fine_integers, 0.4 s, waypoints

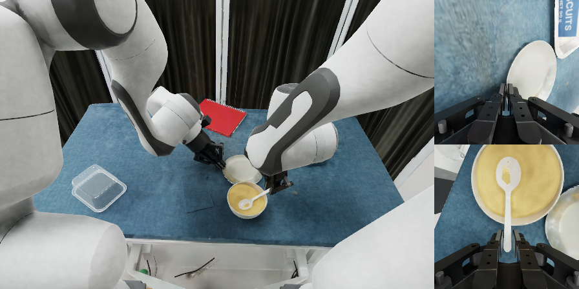R 310 -166 73, -6 -2 -100, 87 48 -7, 15. L 437 -17 23, -12 -63 -77, -13 -76 64, 4. Camera -129 4 686, 71 -1 -71, 1 -100 2
31016,-16567,7256,-15763,-26646,807,1526,43665,-1689,2323,24397,-2206,-916,367

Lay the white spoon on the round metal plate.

31032,-16571,8083,-15945,-26527,787,0,43657,-1670,3205,24344,-2177,-878,0
